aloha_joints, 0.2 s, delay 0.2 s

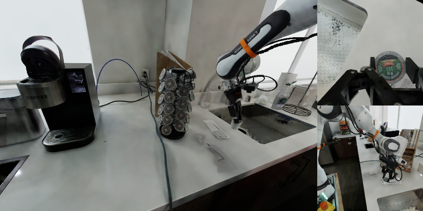R joints 1 26 -19 -112 -2 114 -28, 472 -180 97, -43 -5 -90, -19 98 4, 49. Camera 266 485 412, 74 -53 -41, -57 -82 4
[0.024, 0.457, -0.335, -1.960, -0.030, 1.998, -0.497, 0.56]

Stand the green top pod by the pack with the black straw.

[0.027, 0.559, -0.343, -1.897, -0.040, 2.002, -0.459, 0.11]
